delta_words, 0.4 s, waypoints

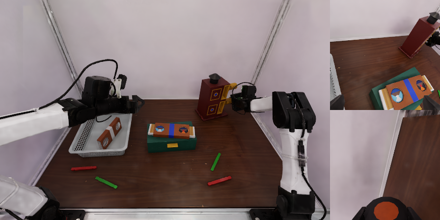R 435 583 810, 3 47 88, 22 86 -47, 46. L -134 393 531, 52 42 75, 86 -29 -43, 94. Camera 659, 0 63 77, 100 0 0

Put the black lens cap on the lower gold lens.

R left 23 down 4 near 8 tipnear 3 ccw 5 tipleft 6 close 3
